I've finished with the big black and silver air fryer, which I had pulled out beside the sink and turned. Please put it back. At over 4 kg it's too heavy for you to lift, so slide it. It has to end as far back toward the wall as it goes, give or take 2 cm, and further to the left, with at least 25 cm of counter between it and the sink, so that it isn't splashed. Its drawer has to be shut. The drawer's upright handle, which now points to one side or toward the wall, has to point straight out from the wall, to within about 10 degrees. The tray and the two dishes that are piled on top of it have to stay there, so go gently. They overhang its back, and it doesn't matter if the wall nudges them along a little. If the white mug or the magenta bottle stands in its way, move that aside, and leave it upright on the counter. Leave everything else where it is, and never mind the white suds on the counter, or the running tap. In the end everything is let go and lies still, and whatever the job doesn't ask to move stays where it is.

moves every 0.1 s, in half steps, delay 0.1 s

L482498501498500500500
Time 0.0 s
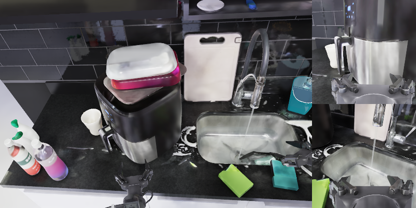C546 R602698374459556573587500549090e688617255 L464696365487523596599498514089e487695209

L465496502496500499500
L430490504492500501500e429490512
L410490504490502500500e408484516
L387484504489500502500
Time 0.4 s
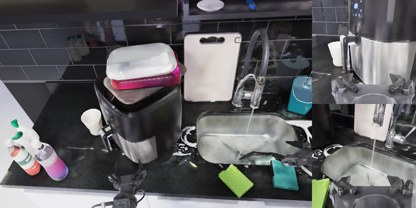C546 R602698374459556573587500549090e688617255 L455696365488528595599498513089e478694211

L387488504488500500500
L385486506488500500500
L385488506488500500500e402458523
L393494521488502498500e399450531
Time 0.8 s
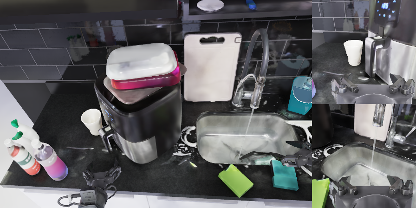C546 R602698374459556573587500549090e688617255 L433693366490536593599498511089e461689217

L396504534488504500500
L423516557492506501500
L438526574494506499500
L462534585496508499500e451462579
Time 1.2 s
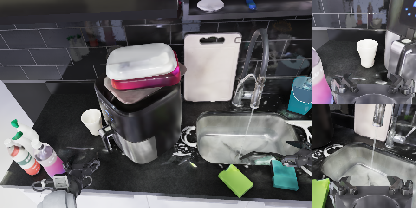C546 R602698374459556573587500549090e688617255 L415694377495542590600499507089e444679229

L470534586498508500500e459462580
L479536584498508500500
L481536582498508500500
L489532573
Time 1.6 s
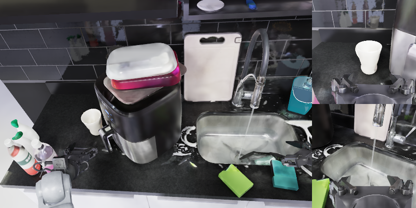C546 R602698374459556573587500549090e688617255 L411699393500542591600499501089e439674244

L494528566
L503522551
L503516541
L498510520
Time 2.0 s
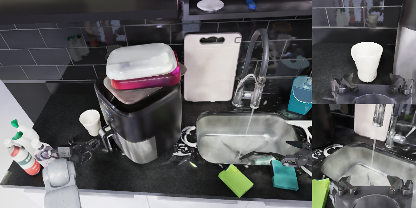C546 R602698374459556573587500549090e688617255 L410704405501543590600499500089e440672257

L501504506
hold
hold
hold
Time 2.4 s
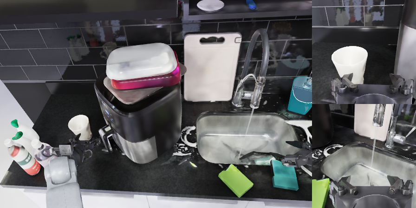C546 R602698374459556573587500549090e688617255 L410705407501543590600499500089e441671259

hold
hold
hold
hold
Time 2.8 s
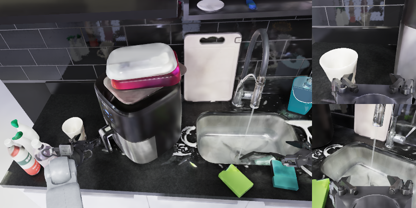C546 R602698374459556573587500549090e688617255 L410705407501543590600499500089e441672259

L499496484500494500500
L497492469500488500500
L489492461500478500500
L480490464502468500500
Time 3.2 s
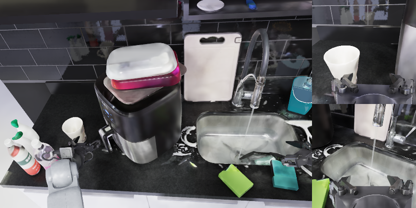C546 R602698374459556573587500549090e688617255 L409705403494544590600499507089e442674256

L476500488502466500500
L468510508502466498500
L456514518500464498500e532510538
L450520519500462498500e528502548
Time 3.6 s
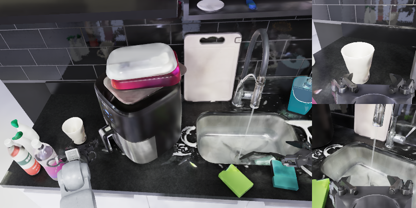C546 R602698374459556573587500549090e688617255 L402706401471543586595499532089e450680256

L457524533500474500500
L468534543498486500500
L464532544498494500500
L469532545
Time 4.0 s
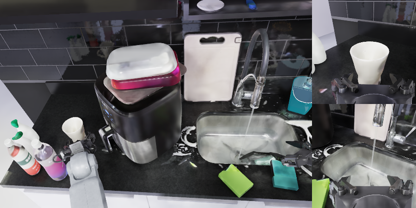C546 R602698374459556573587500549090e688617255 L394710409458542580588499547089e453678267

L476528534
L483526527
L489516514498498500460
L495508503498498500460
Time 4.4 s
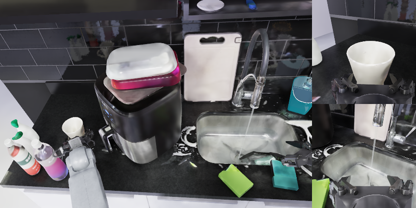C546 R602698374459556573587500549090e688617255 L389715416458543580588499547084e453672276

L498502498500500500460
L500502498500500500460
L500500498500500500460
L500500500500500500460
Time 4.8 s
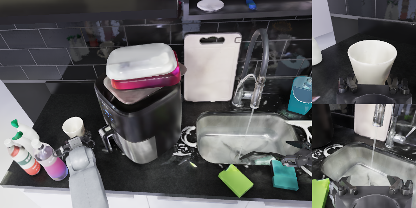C546 R602698374459556573587500549090e688617255 L389715417457543580588499548070e453672277

L500490500
L498480500
L498468500
L495458503
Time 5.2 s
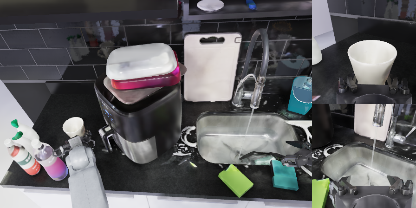C546 R602698374459556573587500549090e688617255 L390714416458544579588499548070e453672277

L497466506
L497480504
L497486504
L496488501
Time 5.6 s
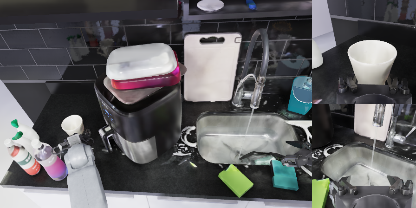C546 R602698374459556573587500549090e688617255 L390711416458544579588499547070e453672276

L496488501
L496488501
L498492502
L500494502
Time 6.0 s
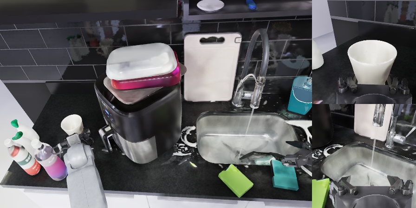C546 R602698374459556573587500549090e688617255 L389710416458543579588499548070e453672276

L500496502
L500496502
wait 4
L506500487
L513500472500498500490
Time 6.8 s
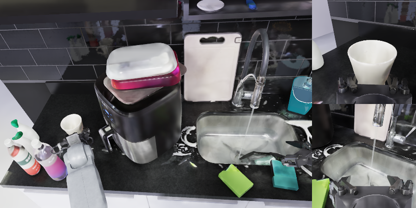C546 R602698374459556573587500549090e688617255 L389709416457543580588499548070e453673275

L526504448500496500490
L537500431500496500490
L543498418500496500490
L547492411502496500490
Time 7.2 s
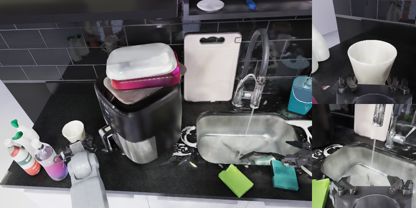C546 R602698374459556573587500549090e688617255 L395710405455544578586499551070e455680263

L549494407502496500490
L549496407500494502490e512530401
L553494408500494500490e510522402
L555494408500498502490
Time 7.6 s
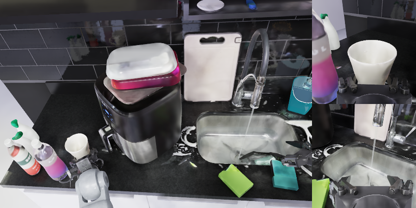C546 R602698374459556573587500549090e688617255 L403709386451544575583498555070e459689245

L562496416502496502490
L569498423500494500490
L586500442500494498490e529510440
L589498455502494500490e523506451
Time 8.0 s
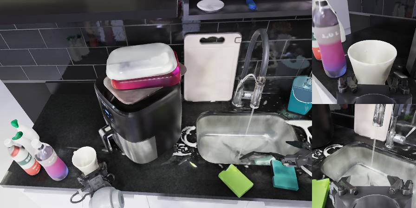C546 R602698374459556573587500549090e688617255 L416709369447544573581499559070e467693229

L600502475500496502490
L604506488498496500490
L602504498500496498490e532510504
L598504499500496500490e519506506
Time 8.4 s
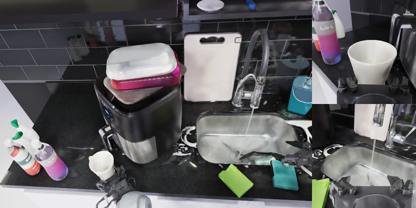C546 R602698374459556573587500549090e688617255 L434709364443543570577499563070e474695225

L579512502
L562514505500500500490
L529522499e483496505
L514530501e461490501
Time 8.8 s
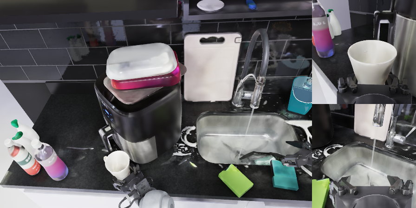C546 R602698374459556573587500549090e688617255 L448711365442543569576498565070e478696226

L498524500
L504524501
L502518500
L500510498e486496501
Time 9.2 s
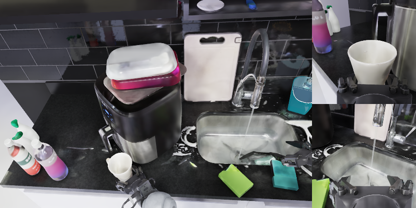C546 R602698374459556573587500549090e688617255 L449715365442543569576498565070e473695226

L502504498500500500520e486496501
L502504498500500500520
L504506499498500500517
L502508498498500500505
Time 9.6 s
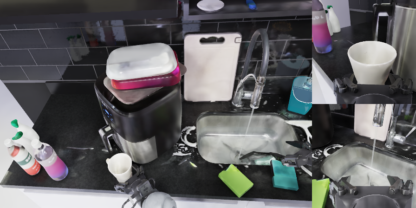C546 R602698374459556573587500549090e688617255 L449715365442543569576498565086e472695226

L502506498
L500506498
L500504498
L500504498
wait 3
